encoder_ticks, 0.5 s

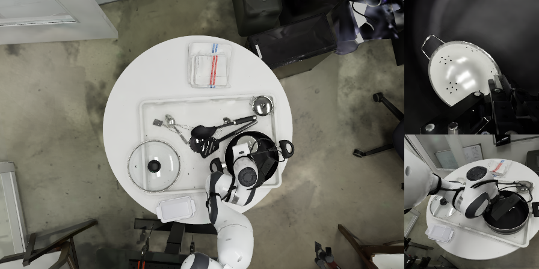R joints -37 66 10 -90 -20 167 -77, 633 -302 57, 23 -6 -97, -87 44 -23, 7. Camera 650 -115 1526, 4 0 -100, 8 -100 0
1624,2797,2165,1023,1816,3947,1169,7

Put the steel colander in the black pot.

1638,2815,2154,1046,1812,3951,1173,28
